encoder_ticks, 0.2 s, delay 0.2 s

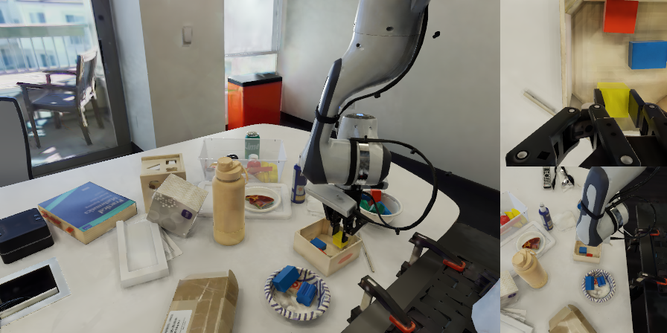R joints -5 40 -3 -140 40 178 46, 399 -123 60, -2 -1 -100, 100 -8 -2, 28. Camera 44 529 639, 66 -59 -47, -65 -76 2
1987,2501,2009,457,2502,4077,2569,28

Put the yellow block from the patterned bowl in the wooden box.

1947,2536,2044,486,2508,4100,2556,42
